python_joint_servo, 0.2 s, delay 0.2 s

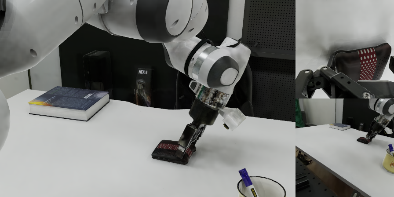R joints -20 63 8 -68 12 115 -106, 674 -107 12, -17 35 -92, -98 7 21, 84. Camera -232 -335 525, 88 33 -35, 35 -94 0
arm.servo_j([-0.346, 1.106, 0.133, -1.186, 0.211, 2.002, -1.845])
arm.gripper.move(0.084)

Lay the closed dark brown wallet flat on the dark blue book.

arm.servo_j([-0.368, 1.051, 0.148, -1.332, 0.229, 2.138, -1.911])
